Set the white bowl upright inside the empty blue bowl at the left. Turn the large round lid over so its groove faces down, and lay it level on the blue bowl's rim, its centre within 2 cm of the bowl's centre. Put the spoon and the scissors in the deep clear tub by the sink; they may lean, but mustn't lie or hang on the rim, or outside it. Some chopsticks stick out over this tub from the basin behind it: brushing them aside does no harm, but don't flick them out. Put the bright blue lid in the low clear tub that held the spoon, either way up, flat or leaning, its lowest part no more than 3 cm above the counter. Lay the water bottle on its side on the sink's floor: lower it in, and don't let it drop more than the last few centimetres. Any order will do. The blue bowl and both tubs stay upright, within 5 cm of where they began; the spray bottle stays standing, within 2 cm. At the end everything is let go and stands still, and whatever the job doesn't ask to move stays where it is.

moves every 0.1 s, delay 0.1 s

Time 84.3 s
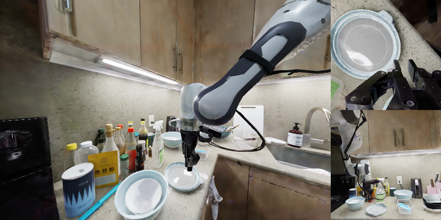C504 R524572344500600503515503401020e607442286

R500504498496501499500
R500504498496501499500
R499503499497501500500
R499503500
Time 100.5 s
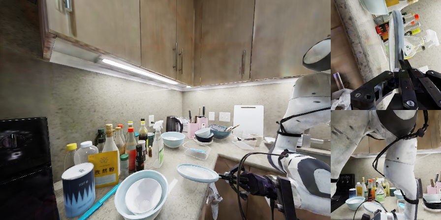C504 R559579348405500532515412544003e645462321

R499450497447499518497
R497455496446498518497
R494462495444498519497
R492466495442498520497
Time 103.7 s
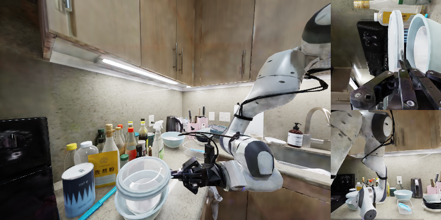C504 R504566328400501501501600500003e619457318

hold
hold
hold
hold
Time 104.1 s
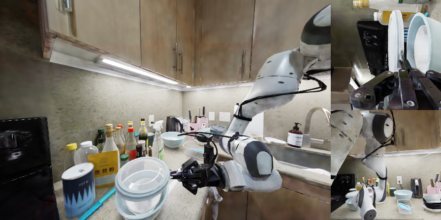C504 R504566327400501500501600500003e619457319

R502499501
R502499501
R502499502
R502499502
R501499501
hold
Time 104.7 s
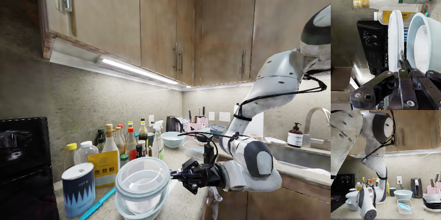C504 R504566328400500500500600500003e619457319

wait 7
R501504500
R501509500
R501517499
R500526499
R500529500
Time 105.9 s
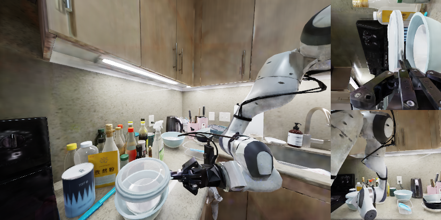C504 R505567327400501500501600499003e619458320

R498530501
R496525501
R494521500
R494515499
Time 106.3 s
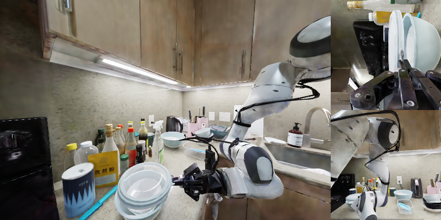C504 R505573327400500501500600498003e620463325

R495512499
R496509499
R496509499
R497508499
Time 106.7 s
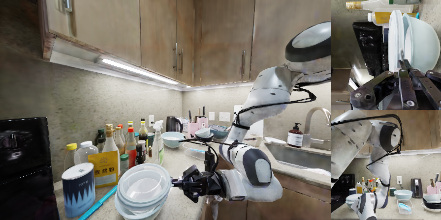C504 R505574328400500501500600498003e620465327

R497509498
R497508498
R498505499
R499502500
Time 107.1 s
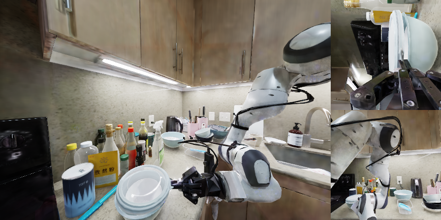C504 R504576327400501500501600500003e619466327

hold
hold
hold
hold
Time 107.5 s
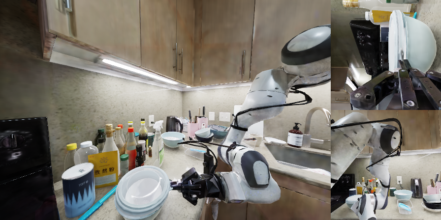C504 R504576327400501500501600500003e618467328

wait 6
R501498500500500501529
R501498500500500501529
R501499500500500501527
R501500500500500500518
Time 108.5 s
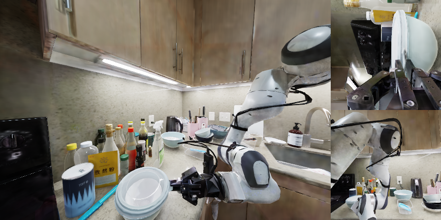C504 R504576327400500500500600500022e618467328

R505501500499501500510
R508501500
R519501500
R528500499
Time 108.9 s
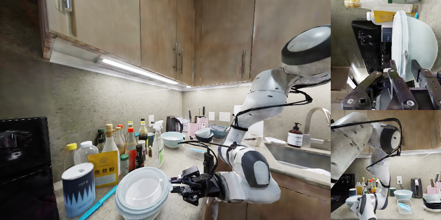C504 R505576327400500500500600500032e620466328

R539494498
R545488498
R546481497
R545476497
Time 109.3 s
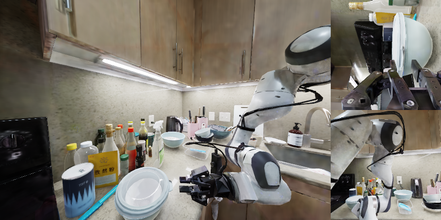C504 R515574328400498502498600500032e624464326

R536478496
R527482495500498497500
R516488495499498497500
R509492495499498498500
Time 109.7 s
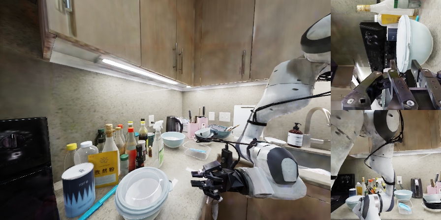C504 R524569328400499502499600501032e628457320

R504495496
R503497497
R502498498
R502498499
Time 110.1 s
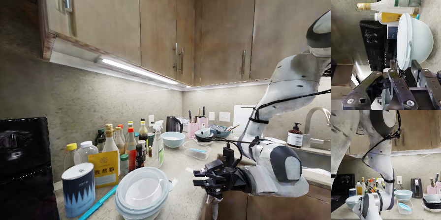C504 R525569327400499501499600501032e627455317

R502497499
R501498500
R501498500
hold
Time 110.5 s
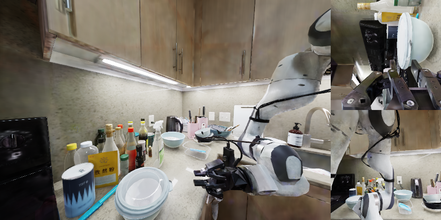C504 R525568327400500500500600500032e627455316

hold
hold
hold
hold
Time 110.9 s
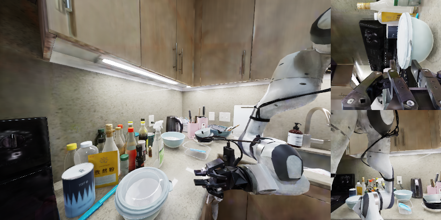C504 R526568327400500500500600500032e627454316

hold
hold
hold
hold
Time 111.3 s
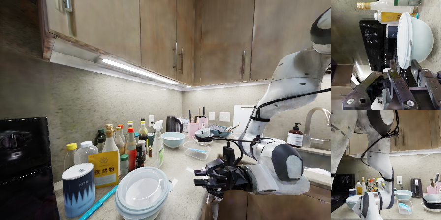C504 R526568327400500500500600500032e627454316

hold
hold
hold
hold
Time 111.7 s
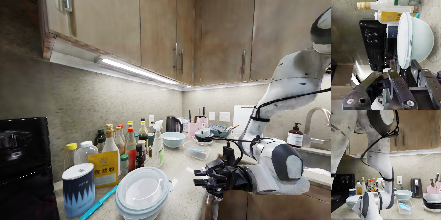C504 R525568327400500500500600500032e627454316

hold
hold
hold
hold
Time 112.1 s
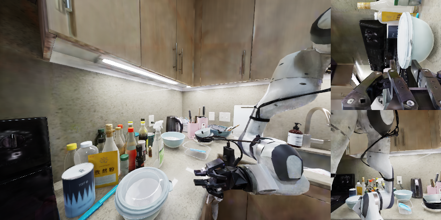C504 R525568327400500500500600500032e627454316

done
